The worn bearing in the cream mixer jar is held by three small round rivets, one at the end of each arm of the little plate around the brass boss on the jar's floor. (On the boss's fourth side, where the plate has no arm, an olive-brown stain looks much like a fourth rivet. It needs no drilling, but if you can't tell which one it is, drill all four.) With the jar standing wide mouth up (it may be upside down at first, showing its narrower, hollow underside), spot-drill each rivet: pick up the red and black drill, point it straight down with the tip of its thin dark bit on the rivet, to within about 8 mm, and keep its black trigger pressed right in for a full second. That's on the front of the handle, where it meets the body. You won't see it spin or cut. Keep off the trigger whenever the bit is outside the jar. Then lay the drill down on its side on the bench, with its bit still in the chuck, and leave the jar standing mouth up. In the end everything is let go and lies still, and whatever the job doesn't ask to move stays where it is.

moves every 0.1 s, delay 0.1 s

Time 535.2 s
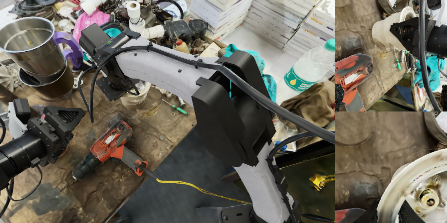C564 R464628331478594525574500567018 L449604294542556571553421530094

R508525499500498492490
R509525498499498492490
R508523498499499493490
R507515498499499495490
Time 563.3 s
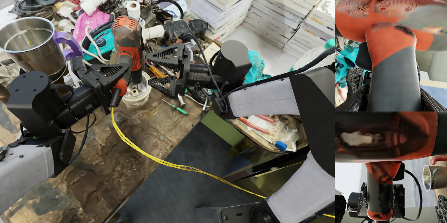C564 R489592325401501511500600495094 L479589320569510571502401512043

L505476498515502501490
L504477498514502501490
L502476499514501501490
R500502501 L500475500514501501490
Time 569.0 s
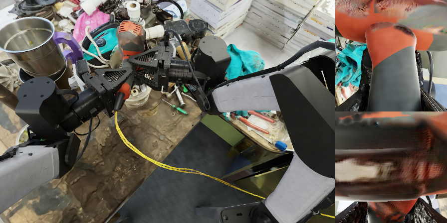C564 R478591327401501512500600496050 L481591320571509570503400509043

L499478501512500500490
L499478501512500500490
L499478501512500500490
L500478501512500500490
L500478501512500500490
R500501499499500500533 L499478501512500500490
R500501499499500500533 L499478501512500500490
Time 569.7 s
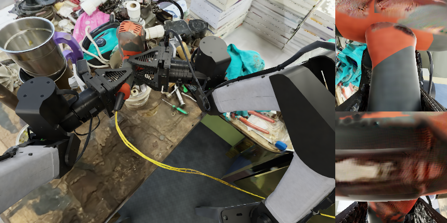C564 R478592327401501512500600495054 L481591320571508570503400509043

R500499500500500500523 L499479501512500500490
R499495502503499501500 L500479501512500501490
R499495502504499500500 L500479501513500501490
R499495502503499500500 L500479501513500501490
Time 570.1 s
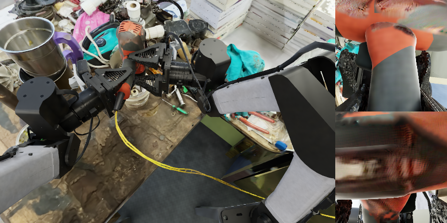C564 R478593327401501513500600492082 L481591320571508570502401510043

R498495501503499500500 L500479501513500501490
R498491501503499500500 L500472501513500501490
R499487501503499500500 L500465501513500501490
R499483500 L500461501513500501490
R500479499 L500456501513500501490
R499478501503499501500 L498456505513500502490
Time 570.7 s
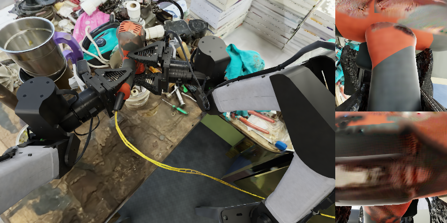C564 R478592328401502513501600491082 L481591319571509570502401511043

R498478506504500502500 L497456509514500502490
R492482510504500502500 L491458514515500502490
R487488512 L485460516515501502490
R483494511 L479464515515501503490
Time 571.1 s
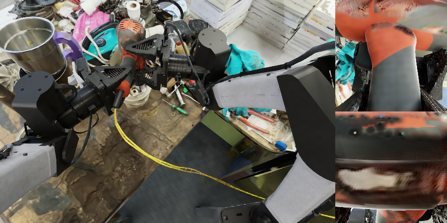C564 R477588329401501512500600494082 L480589321571510570502401513043

R481501509 L477472513513501503490
R484508505 L483479509511501503490
R489515504497502498500 L492485505510503503490
R493516505498503498500 L499486503511504503490
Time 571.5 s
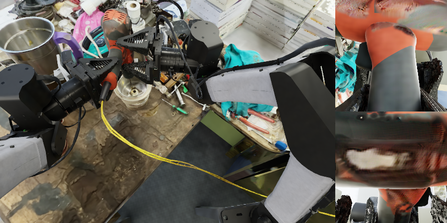C564 R472586331400499509499600497082 L473588324568509572501401511043

R495516505498503499500 L502485502512505503490
R495514504 L501482502513504503490
R496512503 L500481502514504503490
R496509502 L500483502514503503490
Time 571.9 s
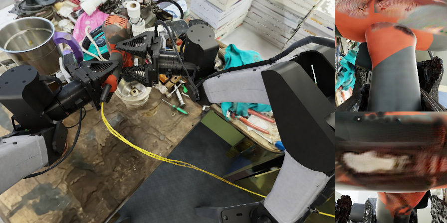C564 R471589331401501510500600494082 L473591324569511571501401514043

R497508502 L500486501514503503490
R497508502 L500487501514503503490
R497506502 L500486500513502503490
R497505502 L500486499512502503490
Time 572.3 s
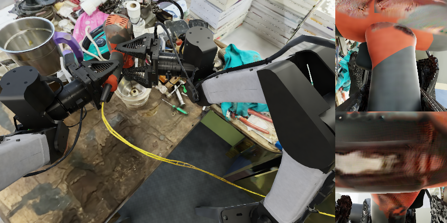C564 R471591331401501510501600493082 L473591325570509571502401511043

R497504501 L499486499511502503490
R498504501 L499486499511502503490
R498504501 L499486499511502503490
R498504501 L499486499511502503490
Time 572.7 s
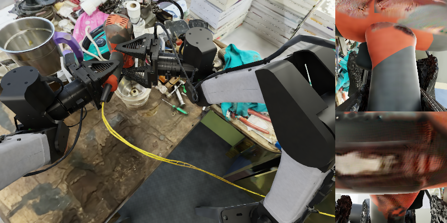C564 R471591332401501511500600494082 L473591325570509571502401511043

R499503501 L500485499511502502490
R500502500 L500485500511501502490
L500485500510501501490
R501502499 L500484500510500501490
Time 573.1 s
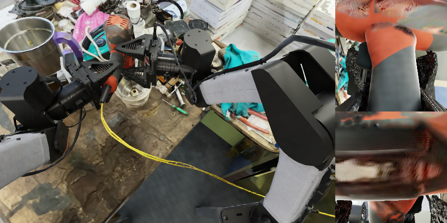C564 R470591332401500512500600495082 L473591324571509570503400509043

R501502499 L500484500510500501490
R500502499 L500484501510500501490
L500484501510500501490
L500484501510500501490
R500501499500499499460 L500484501509500501490
